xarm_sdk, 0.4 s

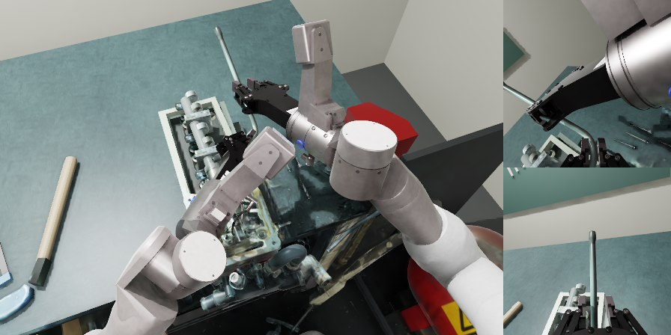R 545 -90 239, 92 30 -27, 22 -94 -27, 24. L 466 -78 194, 72 -63 -27, -67 -57 -47, 11. Camera 124 53 689, 50 -18 -85, -35 -94 0
right.set_servo_cartesian([544.7, -89.6, 239.5, -134.4, -67.7, -30.0])
right.set_gripper_position(289)
left.set_servo_cartesian([465.7, -77.8, 194.1, -119.9, -57.4, -105.4])
left.set_gripper_position(127)

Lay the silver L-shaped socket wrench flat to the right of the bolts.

right.set_servo_cartesian([553.6, -85.4, 237.7, -133.8, -67.5, -30.5])
right.set_gripper_position(0)
left.set_servo_cartesian([465.7, -77.8, 194.2, -119.9, -57.4, -105.4])
left.set_gripper_position(0)
